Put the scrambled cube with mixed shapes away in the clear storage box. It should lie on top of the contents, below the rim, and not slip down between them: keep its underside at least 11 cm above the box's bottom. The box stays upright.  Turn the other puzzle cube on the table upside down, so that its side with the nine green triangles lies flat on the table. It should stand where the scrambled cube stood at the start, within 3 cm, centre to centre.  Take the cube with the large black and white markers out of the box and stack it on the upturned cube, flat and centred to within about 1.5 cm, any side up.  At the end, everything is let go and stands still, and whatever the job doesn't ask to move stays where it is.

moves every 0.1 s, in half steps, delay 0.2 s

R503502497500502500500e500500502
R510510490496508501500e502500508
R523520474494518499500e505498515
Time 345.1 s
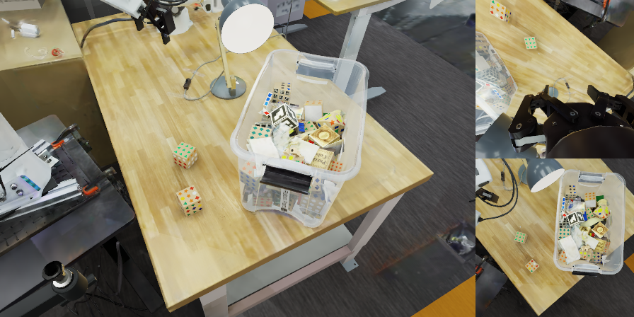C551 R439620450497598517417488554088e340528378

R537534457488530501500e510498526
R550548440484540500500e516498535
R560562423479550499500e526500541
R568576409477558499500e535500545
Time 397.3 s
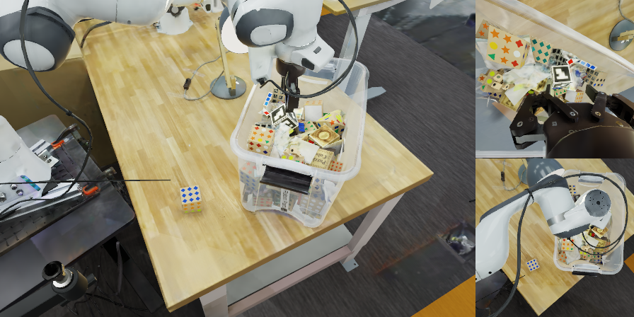C551 R530647417504599516495484599082e410568384

hold
hold
hold
hold
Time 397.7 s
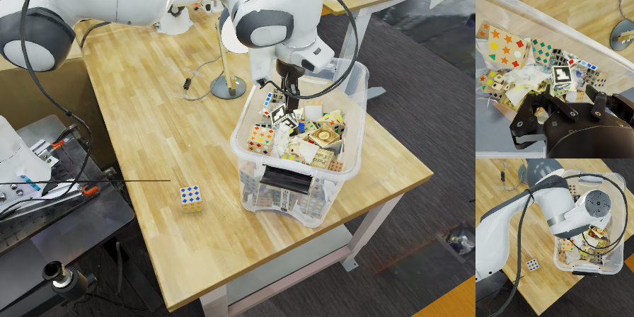C551 R530648416504599516495484599082e410568384

R500506500
R500512500
R500530500500498502500
R500546500
R502566500499498504500
R504578501499498504500
R507576503
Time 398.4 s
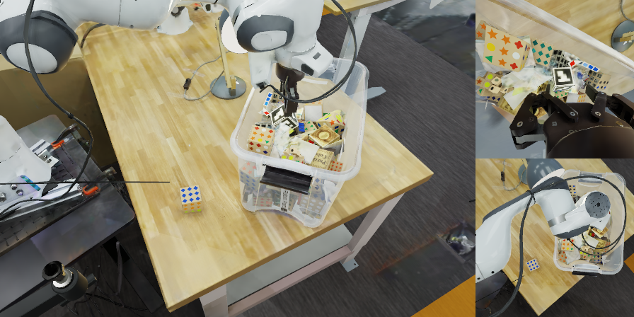C551 R529652416502599516495484599082e411570384

R513568503500498502500
R513548503
R515532503
R515514503
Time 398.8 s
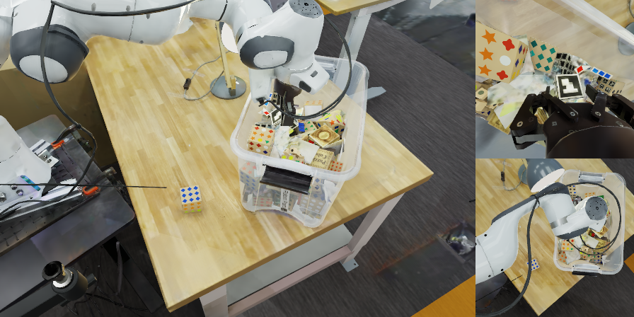C551 R528663416498599515495485599082e413574384

R515504503
R515498503
R513498503
R511500502501498496460
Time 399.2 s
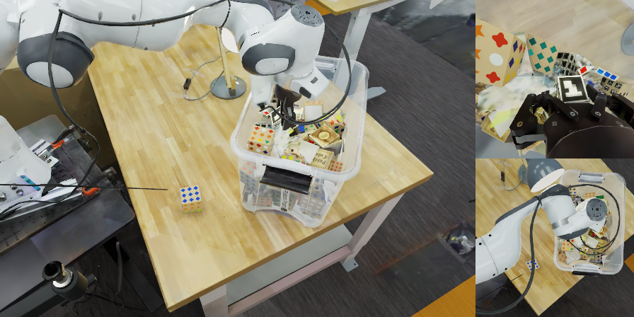C551 R528666416497599515495485599082e414577384

R509502502502498498460
R506504501502498498460
R504502501502498498460
R502502500502498500460
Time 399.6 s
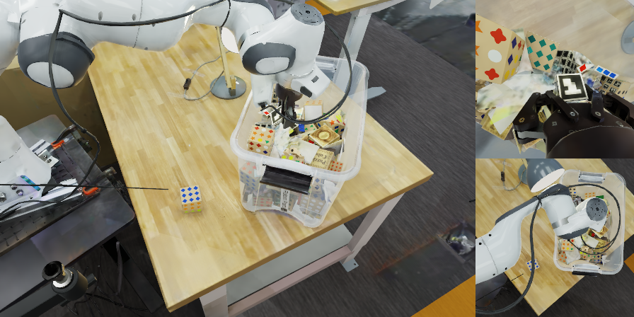C551 R529666416498599515495485599065e414577384

R501502504502498500460
R501504504502498500460
R499502504502498500460
R501502504
